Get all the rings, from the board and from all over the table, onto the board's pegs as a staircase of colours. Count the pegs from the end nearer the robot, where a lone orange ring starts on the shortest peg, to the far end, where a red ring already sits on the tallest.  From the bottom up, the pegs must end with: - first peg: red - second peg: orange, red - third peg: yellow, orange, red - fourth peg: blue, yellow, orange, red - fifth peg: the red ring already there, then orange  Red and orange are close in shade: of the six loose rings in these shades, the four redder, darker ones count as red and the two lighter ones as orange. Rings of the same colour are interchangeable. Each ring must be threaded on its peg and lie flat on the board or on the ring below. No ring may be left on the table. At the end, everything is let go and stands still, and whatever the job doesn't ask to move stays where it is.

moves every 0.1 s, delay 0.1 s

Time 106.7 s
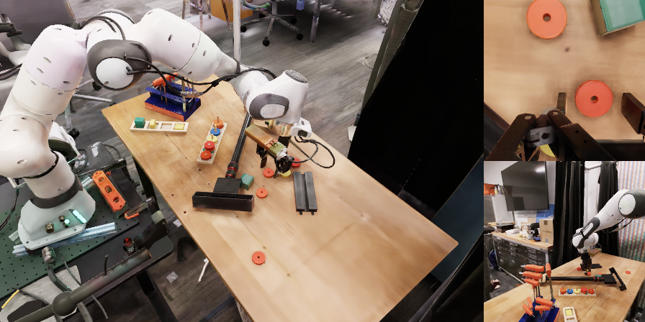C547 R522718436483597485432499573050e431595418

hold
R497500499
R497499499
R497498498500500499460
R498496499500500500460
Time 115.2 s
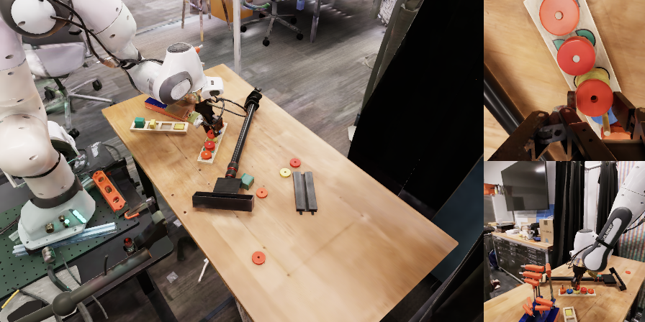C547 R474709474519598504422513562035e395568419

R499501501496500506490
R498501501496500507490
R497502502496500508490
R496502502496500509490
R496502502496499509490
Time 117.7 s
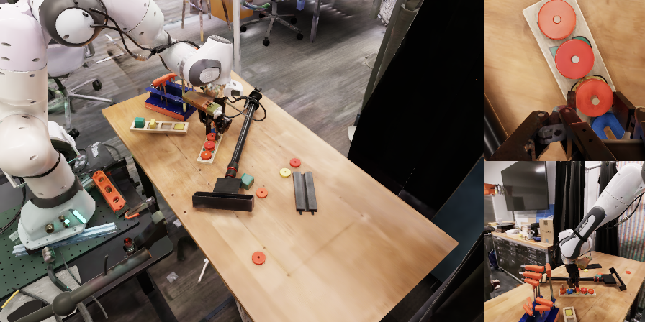C547 R473713474487598483420500560035e407575425

hold
hold
hold
hold
hold
R500500499499500500514
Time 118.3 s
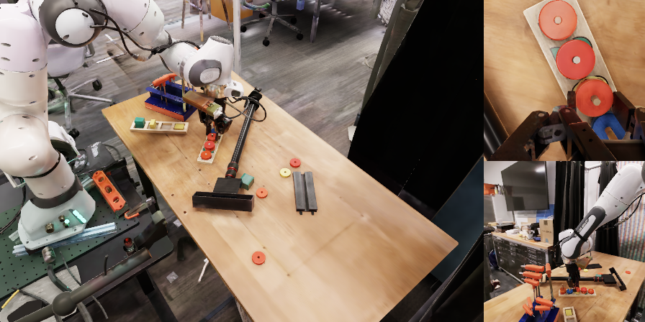C547 R473713473487598483420500560035e407575425

R500500499500500500509
R500498499500500500509
R500496500
R500486500
R500476500
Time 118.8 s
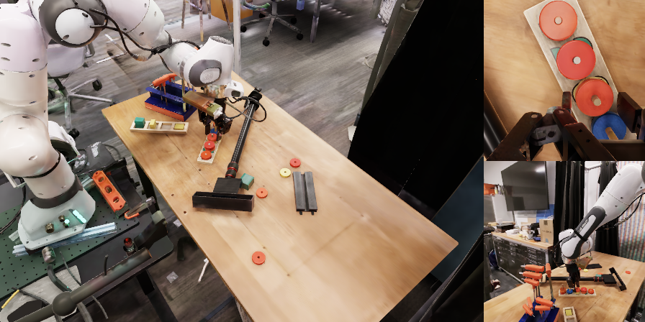C547 R474713473487598483420500561044e407575425

R502463499500500499508
R503454498500499499508
R516454493500496499506
R528458488500493499500
R549472481500490500500
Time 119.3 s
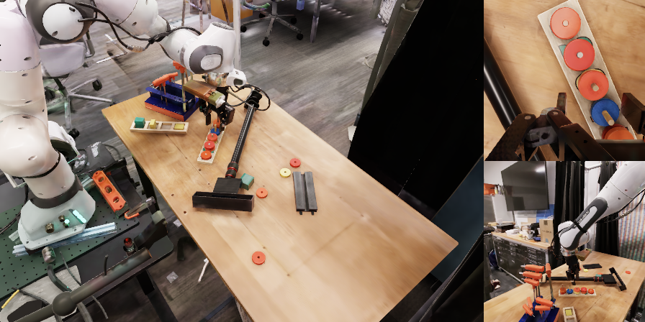C547 R477701473488598483419500559053e404573423

R565484475500487500500
R579495472500484500500
R588503471499482500500
R592508471498481500500
R593509473497481500500
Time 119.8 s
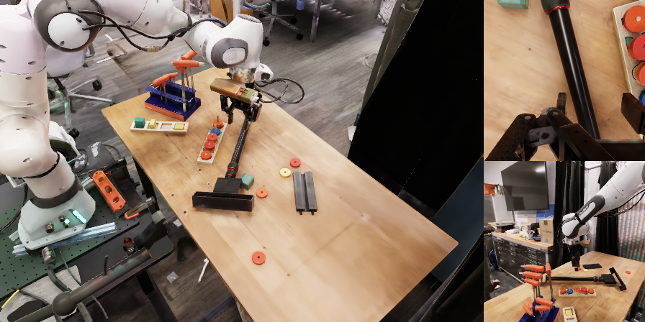C547 R500693463491598484410499544053e411577421

R594509474497481499500
R595508475497481499500
R589515477497482499500
R583522479497483499500
R565531485497487499500
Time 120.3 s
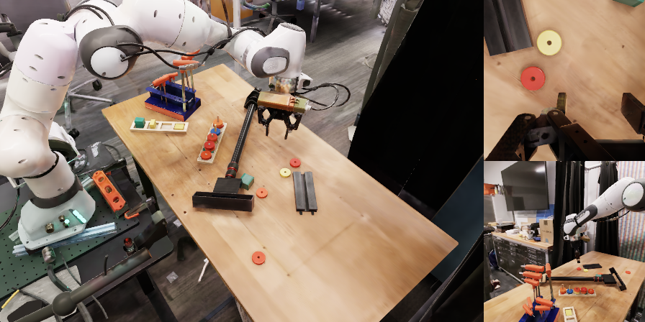C547 R530695452494598482402498522053e427592420

R549536491496491499500
R531530496496494498500
R520520500496496498500
R513509501496497498500
R510501501496498497500
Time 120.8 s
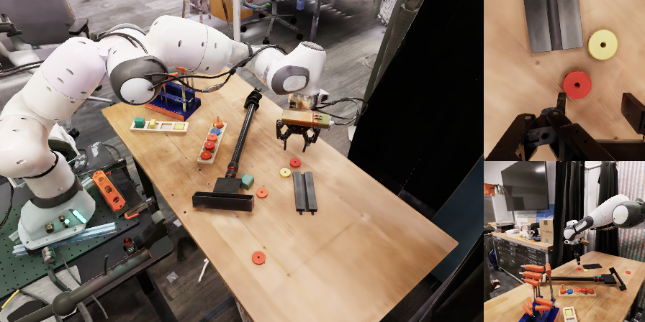C547 R543706449495598482401497514053e437606421

R507498501496498497500
R506498500496498498500
R504500500496498498500
R504500500496498498500
R503501500497499498500
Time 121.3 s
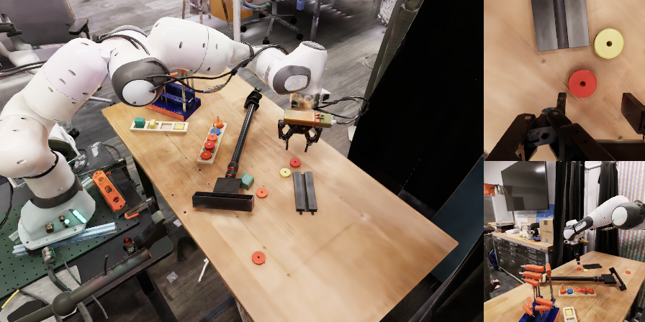C547 R544705449496598482401498513053e438608421

R503502500
R503501499
R502501498
R502500499
hold
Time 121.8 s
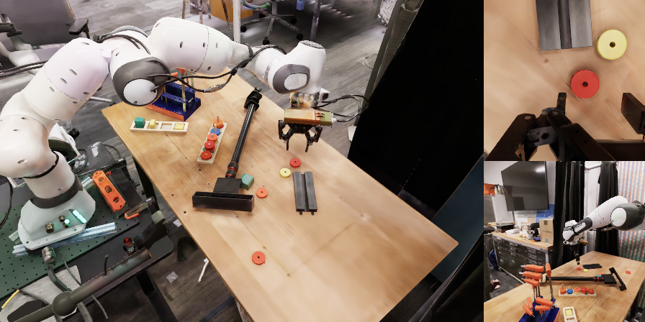C547 R545706449497598479401499511053e438608422

hold
hold
hold
R500502501
R501503501
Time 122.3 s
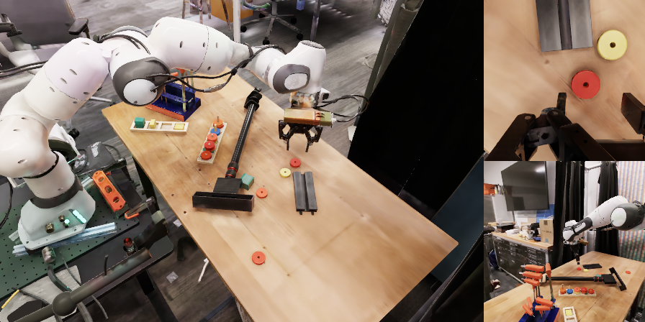C547 R545705449497598479401500512053e438608422

R501510500
R500516499
R500524497
R500530496
R499530495
